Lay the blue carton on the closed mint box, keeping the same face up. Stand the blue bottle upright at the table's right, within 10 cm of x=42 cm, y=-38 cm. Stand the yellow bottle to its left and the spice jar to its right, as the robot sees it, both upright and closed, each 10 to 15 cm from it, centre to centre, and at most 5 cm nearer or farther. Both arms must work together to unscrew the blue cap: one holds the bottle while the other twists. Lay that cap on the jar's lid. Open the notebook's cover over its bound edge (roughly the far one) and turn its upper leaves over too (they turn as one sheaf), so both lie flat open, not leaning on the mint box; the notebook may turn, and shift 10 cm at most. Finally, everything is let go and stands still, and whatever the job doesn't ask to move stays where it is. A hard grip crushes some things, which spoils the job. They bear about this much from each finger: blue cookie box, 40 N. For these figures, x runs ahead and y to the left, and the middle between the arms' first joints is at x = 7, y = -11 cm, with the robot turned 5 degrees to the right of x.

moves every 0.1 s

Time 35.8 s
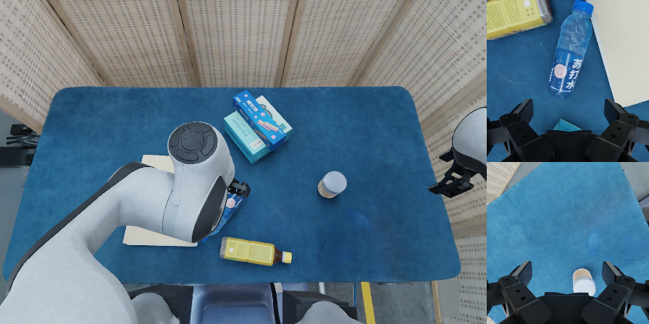C568 R612642301500600500447500415085e559543199 L486666298508599510408503540085e442544199

L485533476505516500500
L488527482505513500500
L490523486504511500500
L492519489504510501500
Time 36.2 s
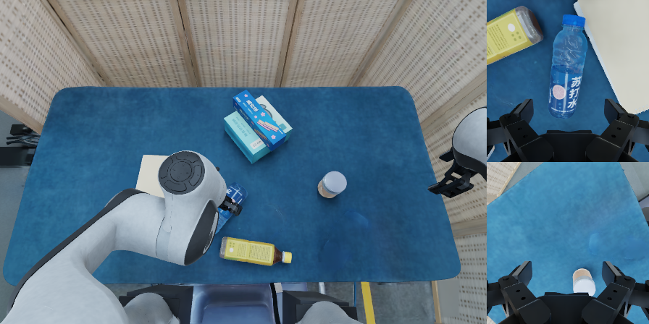C568 R612642301500600500447500415085e559543199 L482674292509599512414502552085e440544198

L494517491503509501500
L495516493503507500500e490497514
L496515494502506500500e489496517
L497513496502505500500
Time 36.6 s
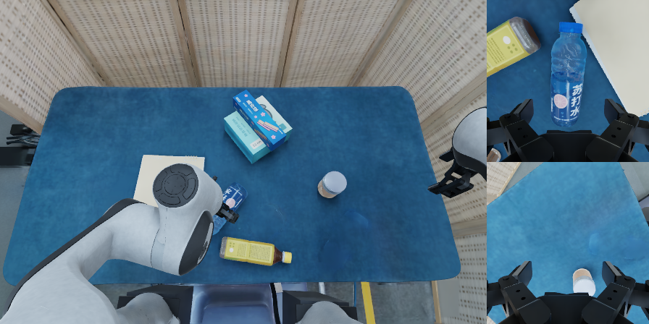C568 R612642301500600500447500415085e559543199 L481676289511599512418502557085e437544199

L497514497502505501500
L497513498502506501500
L496514497502506502500
L497513498502505502500
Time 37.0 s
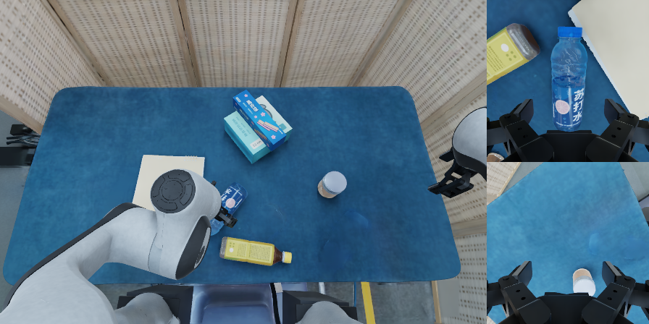C568 R612642301500600500447500415085e559543199 L480678287512599513420502560085e435543201

L497510500502503502500e496497517
L498508501502502501500e496498515
L499507502
L500507501
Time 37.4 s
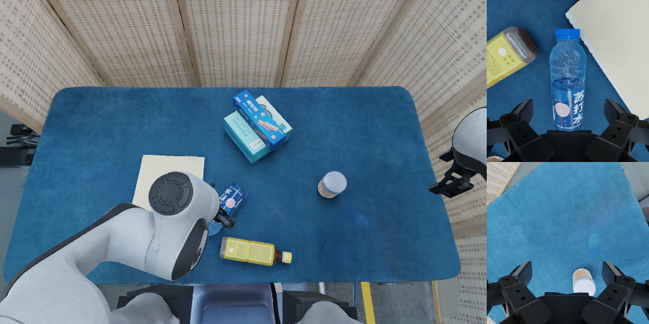C568 R612642301500600500447500415085e559543199 L480679287512598513422501562085e434543203

L500506501
L500506501
L500504501
L500502501
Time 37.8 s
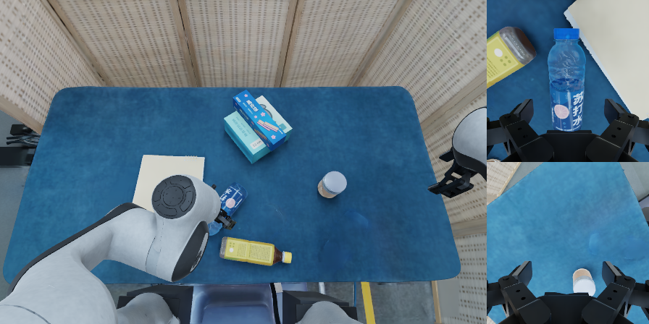C568 R612642301500600500447500415085e559543199 L480681287511598514422500562085e435543204

hold
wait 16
L500505499
L501509500
L502519500
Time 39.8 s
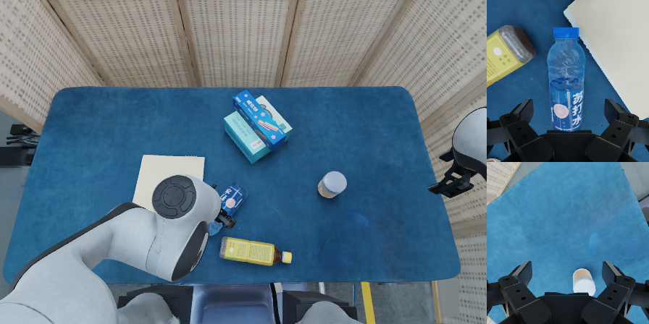C568 R612642301500600500447500415085e559543199 L480681288511598515421500562085e435543206

L504530501
L504539502
L504542501
L504536501
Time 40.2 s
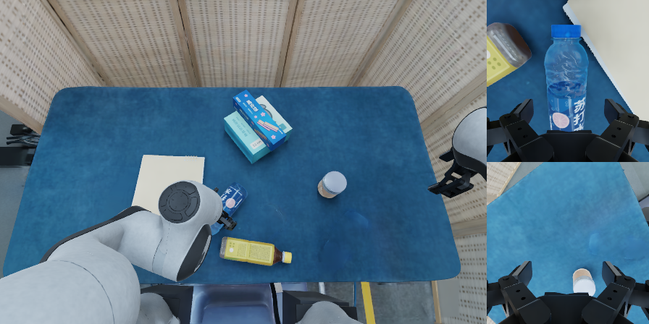C568 R612642301500600500447500415085e559543199 L480689288511598515422499562085e439542216

L505532502
L505527504
L505524505
L504518504
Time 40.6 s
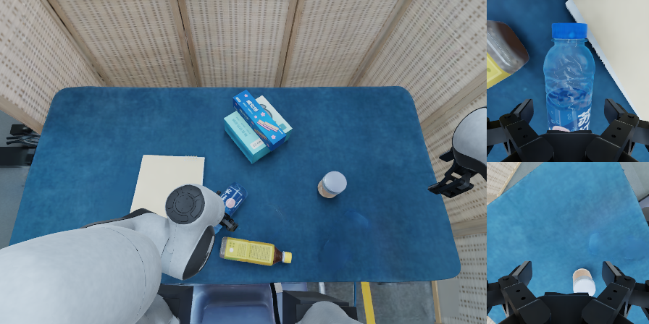C568 R612642301500600500447500415085e559543199 L482695288511598514421499561085e443543226

L503517504
L502515505
L501515505
L501515504
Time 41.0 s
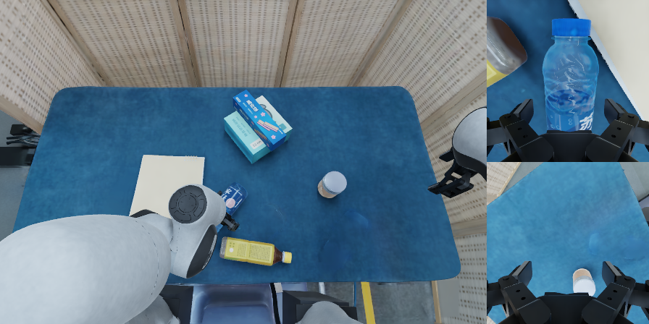C568 R612642301500600500447500415085e559543199 L482698288511598514421500561085e446545231

L501514503
L501514503
L501511503
L500509503
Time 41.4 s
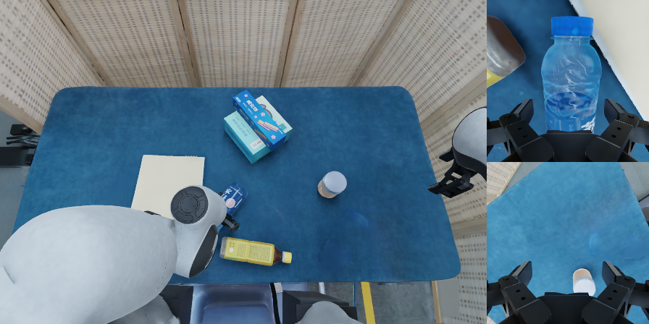C568 R612642301500600500447500415085e559543199 L482700288511598514421500561085e447546234

L500508503500502500460
L500507503500502500460
L500506503500501500460
L500506503500501500460
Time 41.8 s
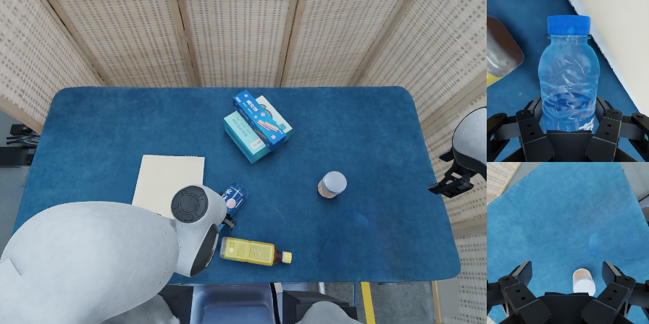C568 R612642301500600500447500415085e559543199 L482700289511598514421500562060e447546235

L500505502500501500460
L499506501499501500460
L499506501499500500460
L499506501499500500460
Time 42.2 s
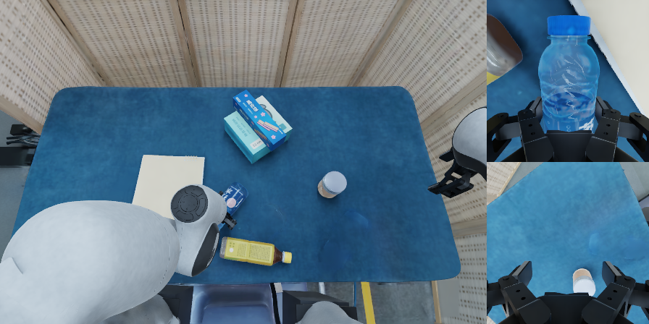C568 R612642301500600500447500415085e559543199 L483700289511598514422500562059e447546235

L499506500
L499506500
L499506500
L499506500
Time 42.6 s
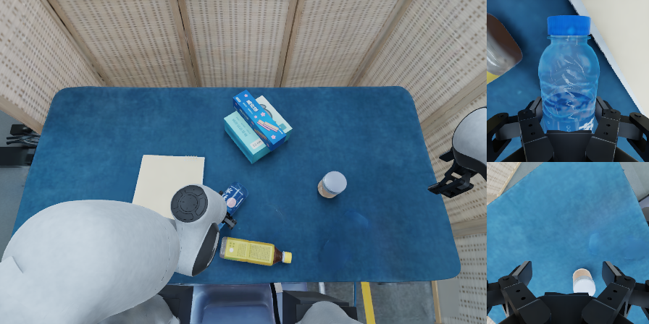C568 R612642301500600500447500415085e559543199 L483700289511598514422500562059e447546235

L498498501
L496491502
L496476503495497499490
L496462504492494498490
L498463504494495498490
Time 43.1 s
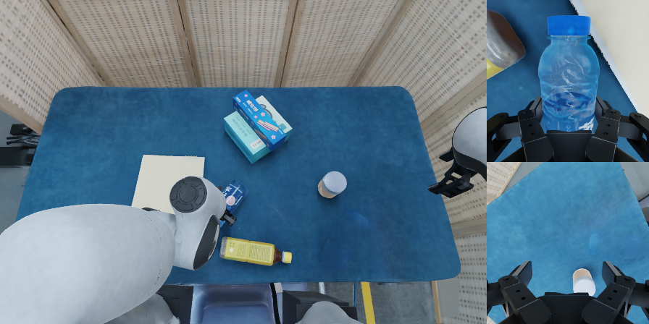C568 R612642301500600500447500415085e559543199 L482697290512599510420503559059e445545231

L501455505492492496490
L503453503487488495490
L506450502483484494490
L508447504482482493490
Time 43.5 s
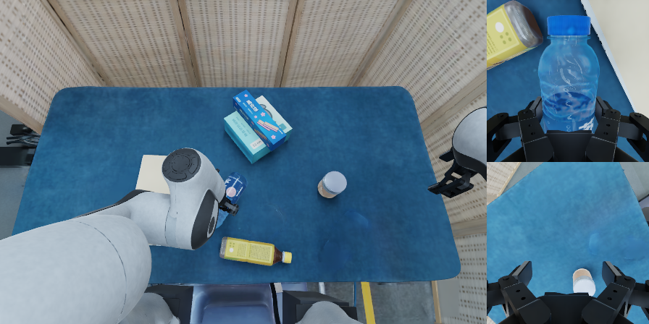C568 R612642301500600500447500415085e559543199 L484686293516599499414514550059e441543220

L510446503481481493490e478498474
L511447501480481493490e480499481
L513448498480481493490
L515449496479481493490
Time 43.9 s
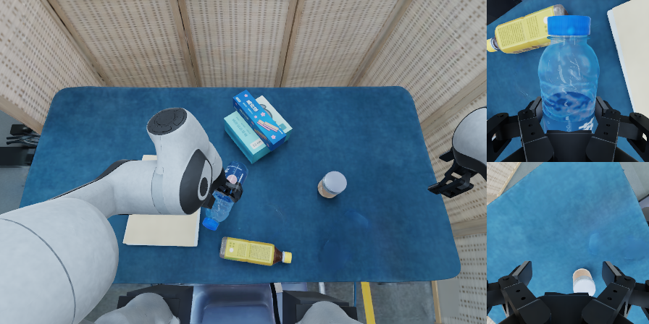C568 R612642301500600500447500415085e559543199 L487672295525596485409529529059e436542216

L518450494479481493490
L519449493479481493490
L521450494479481493490
L522451495478481493490
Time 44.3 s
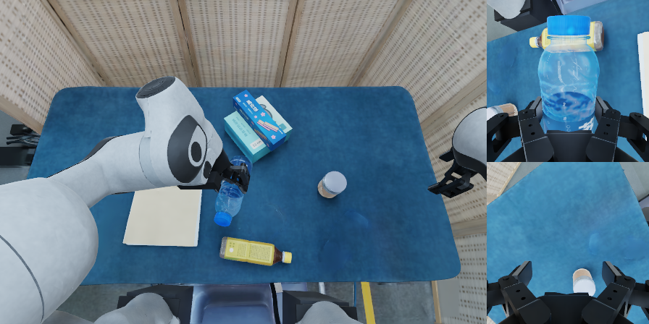C568 R612642301500600500447500415085e559543199 L493659296537589473408540506059e435542216

L524453496478481493490
L526455498478481494490
L529461501477482494490
L532465503477482494490
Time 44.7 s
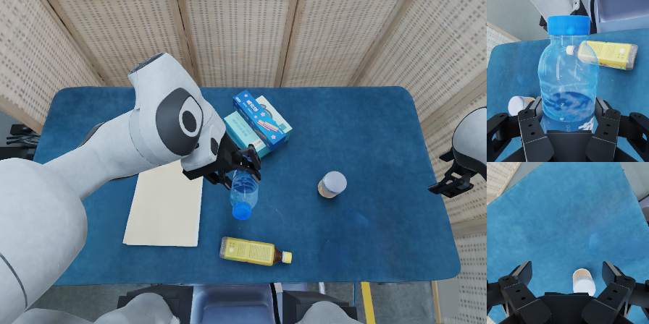C568 R612642301500600500447500415085e559543199 L501647297550580466413546481059e435542218

L535472505477482493490
L538476507476482493490
L540483507476483493490
L541488508476484494490
